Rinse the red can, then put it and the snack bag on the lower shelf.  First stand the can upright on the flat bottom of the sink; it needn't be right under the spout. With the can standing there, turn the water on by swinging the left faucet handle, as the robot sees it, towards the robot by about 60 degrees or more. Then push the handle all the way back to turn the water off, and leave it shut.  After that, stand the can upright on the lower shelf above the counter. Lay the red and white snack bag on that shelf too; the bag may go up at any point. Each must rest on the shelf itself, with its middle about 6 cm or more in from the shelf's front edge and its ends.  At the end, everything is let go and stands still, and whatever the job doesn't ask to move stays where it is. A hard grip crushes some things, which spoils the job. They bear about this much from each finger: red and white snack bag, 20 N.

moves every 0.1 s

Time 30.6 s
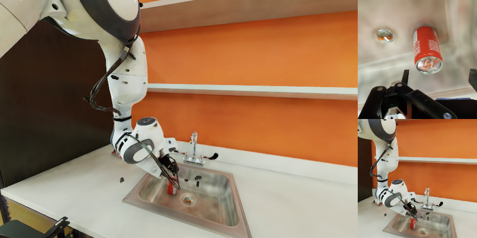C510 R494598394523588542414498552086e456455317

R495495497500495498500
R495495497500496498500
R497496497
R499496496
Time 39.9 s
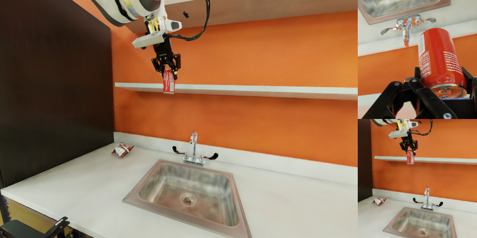C510 R492477395524587543412500548058e429432257

R494412532502496500490
R498434553502494500490
R503456573501493500490
R507478588500492499490
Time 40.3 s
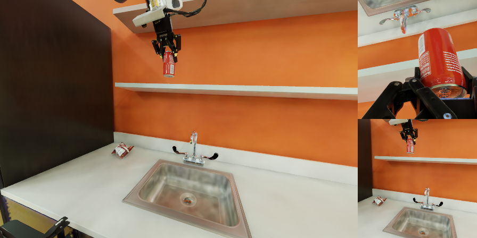C510 R491456400522587544412498548058e430432265

R511490596499492499490
R512494597499492498490
R512493596500492498490
R511492593500492498490
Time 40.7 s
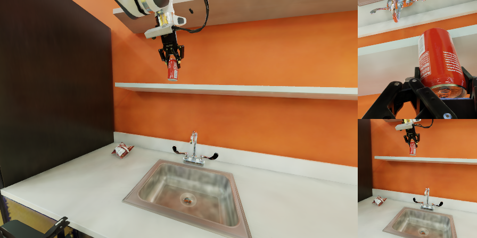C510 R495458418520588543411498546058e433433285

R510491591501492498490
R508498578501492498490
R506505567501492498490
R502510551501493498490
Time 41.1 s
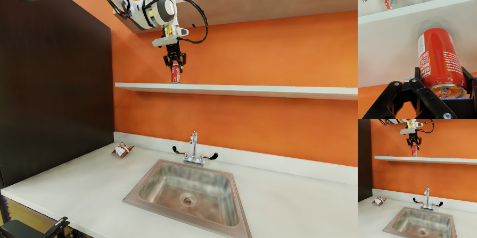C510 R499461436519589541410499544058e437441306

R498510538501493498490
R495506528502494498490
R493504522502494499490
R492503520502494499490
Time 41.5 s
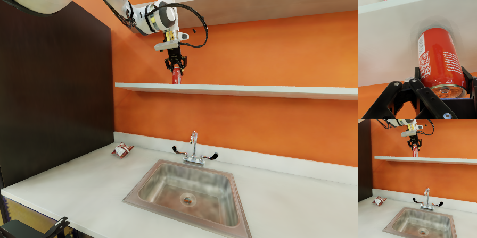C510 R500463440520589541410500544058e438444310

R492503520502494499490
R492503520502494499490
R492503520502494499490
R492503520502494499490
R493503519502495500490
R495503515501496500490
